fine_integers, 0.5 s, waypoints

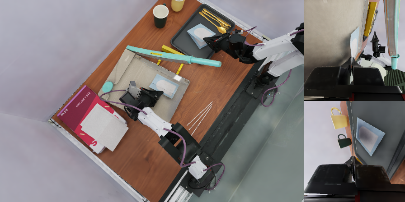R 375 -290 80, 87 -30 -39, -38 12 -92, 2. L 393 108 63, 11 -86 -50, 8 -50 86, 1. Camera 268 330 954, 14 -18 -97, -78 -62 0
37523,-29045,7978,-12817,17877,-11864,155,39292,10829,6341,20948,1519,631,138

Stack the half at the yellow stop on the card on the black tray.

37596,-30093,6659,-12297,17965,-12029,0,39280,10827,6328,20949,1520,625,0
